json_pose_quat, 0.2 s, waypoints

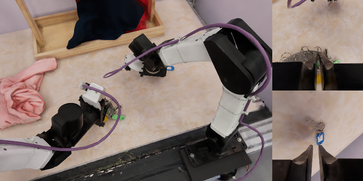R 347 -247 38, 49 -23 -84, 76 -36 54, 12. L 237 1 85, 66 -70 -27, -73 -69 0, 6. Camera -118 3 724, 50 -15 -85, -30 -95 -1
{"right": {"position": [0.347, -0.247, 0.038], "rotation": [0.238, 0.812, 0.511, 0.153], "gripper": 0.012}, "left": {"position": [0.237, 0.001, 0.085], "rotation": [0.238, 0.732, -0.315, 0.555], "gripper": 0.006}}

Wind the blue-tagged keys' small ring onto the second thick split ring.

{"right": {"position": [0.349, -0.247, 0.036], "rotation": [0.234, 0.813, 0.511, 0.151]}, "left": {"rotation": [0.238, 0.730, -0.316, 0.557], "gripper": 0.000}}
